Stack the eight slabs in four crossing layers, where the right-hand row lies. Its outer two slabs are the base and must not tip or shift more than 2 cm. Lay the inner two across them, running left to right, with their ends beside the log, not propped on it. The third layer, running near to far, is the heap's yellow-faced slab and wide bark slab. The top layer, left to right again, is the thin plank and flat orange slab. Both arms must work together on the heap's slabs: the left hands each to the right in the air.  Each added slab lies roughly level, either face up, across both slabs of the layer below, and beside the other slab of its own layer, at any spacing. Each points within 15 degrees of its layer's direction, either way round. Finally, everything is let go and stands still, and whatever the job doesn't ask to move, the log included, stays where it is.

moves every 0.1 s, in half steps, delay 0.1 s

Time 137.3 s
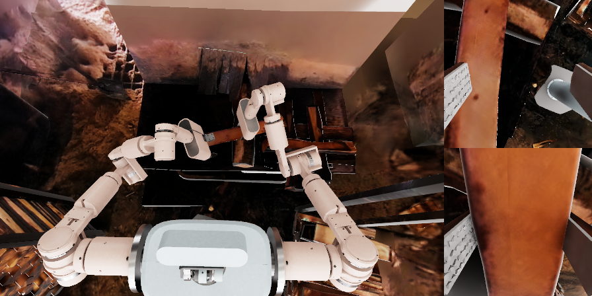C571 R523763361492600504522506403062e559714304 L486743335539591515534501406081e402714315

R619500582504522501490e521482516
R631504572502524500490e525478519
R641510560502522500490e527480519
R648518545500520500490e531480518
R650524527496518499490e533476519
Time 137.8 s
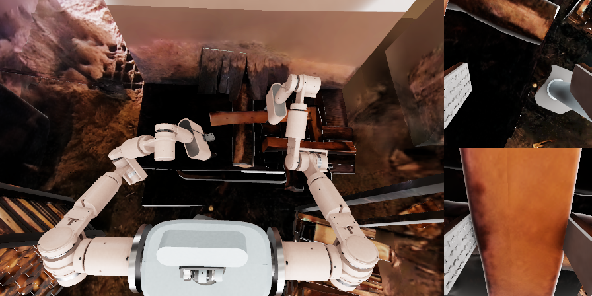C571 R556765380492599509504509401062e565709309 L486743335539591515534501406081e402714315

R644530512494516499490e535476519
R635534496492514498490e535476517
R623538483492510500490e536478515
R611540475491506502490e536478513
R596540468491504504490e539478512
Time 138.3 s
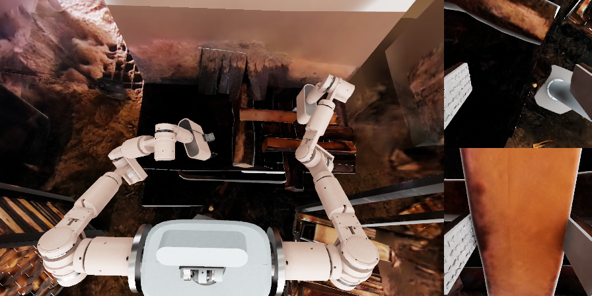C571 R591773381493600504493504400062e574704313 L486743335539591515534501406081e402714315

R578538464491502504490e537480511
R566536466491500502490e533482508
R551532467493498505490e531484506
R538526471495496505490e527486505
R529520477495496503490e522490504
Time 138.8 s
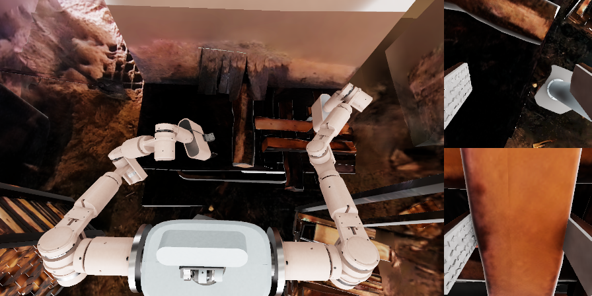C571 R610783372490599497495496400062e582700315 L486743335539591515534501406081e402714315

R520516483e518492501
R512508492498498502490e512494502
Re508496502
hold
hold
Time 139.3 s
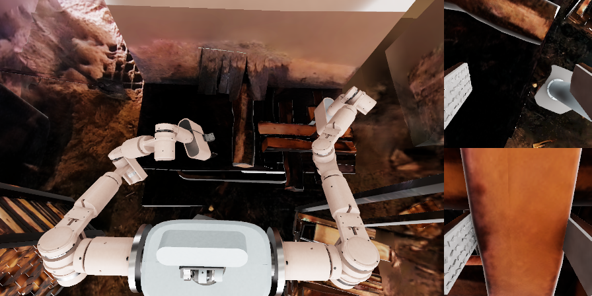C571 R613786369488599494497494400062e585698315 L486743335539591515534501406081e402714315

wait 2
R500502500
R500504500
R500504500
R500506500e508528491
R500506500e510532490
R500508498
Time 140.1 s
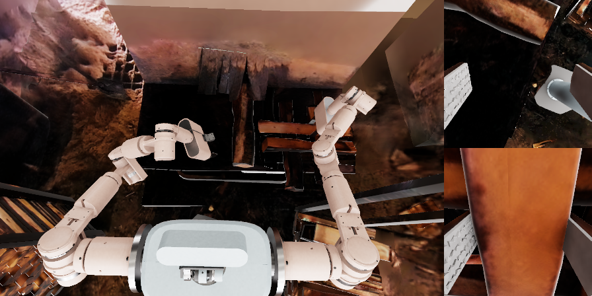C571 R613786370488599495497495400062e586700315 L486743335539591515534501406081e402714315

R501508496
R500506498
R500506500
R500506500e507516493
R500500500
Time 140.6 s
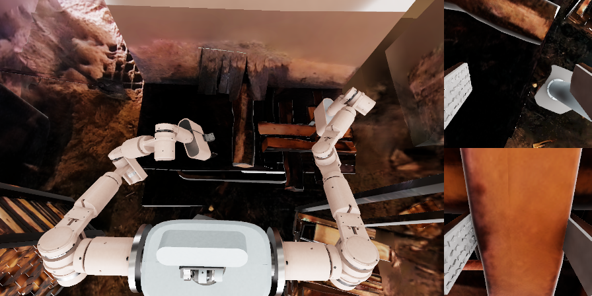C571 R613788370489599495497494400062e587703314 L486743335539591515534501406081e402714315

R500500500
hold
hold
R500502500500500500521
R500502500500500500521
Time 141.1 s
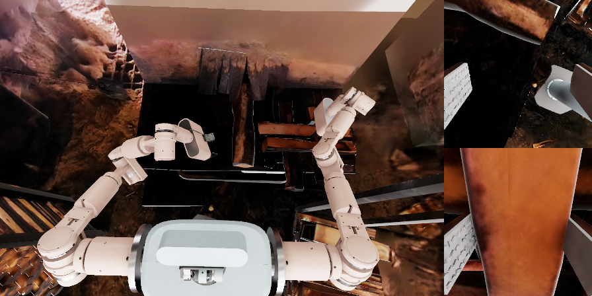C571 R613788370489599495497494400066e588704314 L486743335539591515534501406081e402714315

R500500500500500500512
hold
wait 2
R500458500
R500416498
R500394502
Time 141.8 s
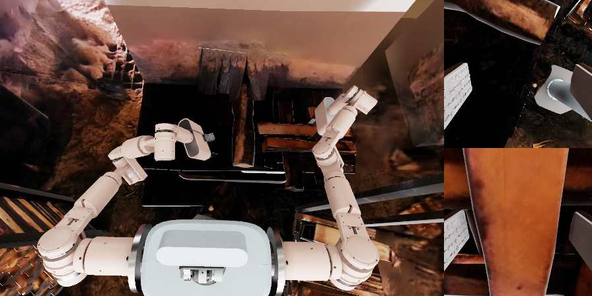C571 R614783369488599494496494400082e588702314 L486743335539591515534501406081e402714315

R499390504
R499412504
R500438502
R500470502
R500492502
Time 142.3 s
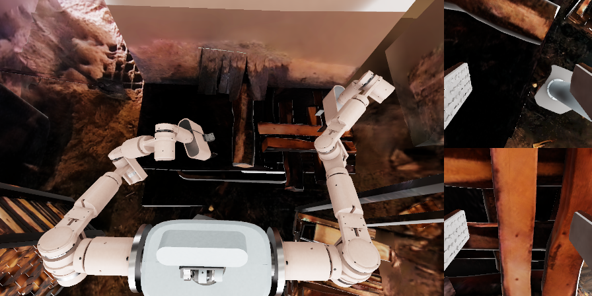C571 R614761370489599495496494400082e586692317 L486743335539591515534501406081e402714315

hold
hold
hold
hold
hold
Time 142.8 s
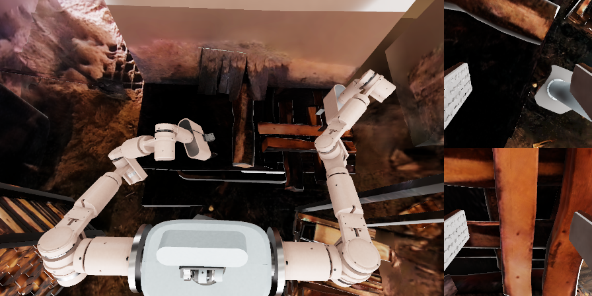C571 R614760370489599495496495400082e586692317 L486743335539591515534501406081e402714315

hold
hold
hold
hold
hold
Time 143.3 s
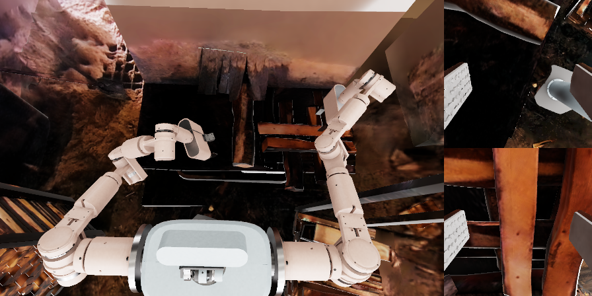C571 R614760370489599495496495400082e586692317 L486743335539591515534501406081e402714315

hold
hold
hold
hold
hold
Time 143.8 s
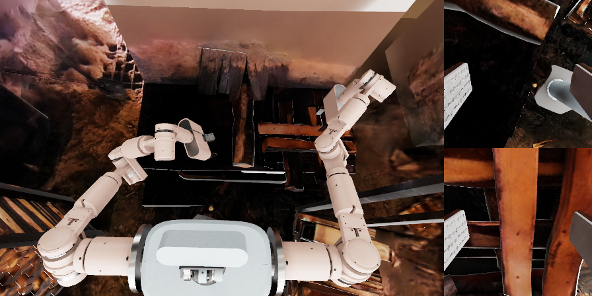C571 R614760370489599495496495400082e586692317 L486743335539591515534501406081e402714315

done
